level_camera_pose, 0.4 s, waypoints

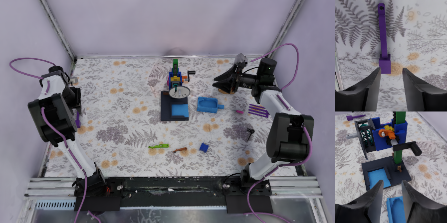R 205 722 579, -95 8 31, 31 0 95, 29. L -439 886 531, -4 98 19, 99 1 17, 33. Camera 958, 0 86 51, 100 0 0
R551680395405508531531500595029 L390722383496598519599501517033

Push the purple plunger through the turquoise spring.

R551680395405508531531499595030 L388724381496598518598500519032
